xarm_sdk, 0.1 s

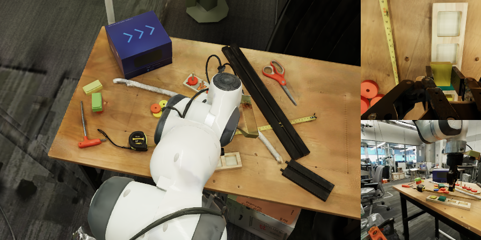R 458 -73 76, -2 1 -100, -96 -29 1, 26. Camera -102 -83 1188, 50 10 -86, 19 -98 -1
arm.set_servo_cartesian([458.2, -72.8, 76.0, 179.2, 1.0, -73.0])
arm.set_gripper_position(266)

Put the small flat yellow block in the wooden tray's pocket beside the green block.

arm.set_servo_cartesian([443.8, -81.4, 66.1, 179.9, -0.1, -71.6])
arm.set_gripper_position(4)
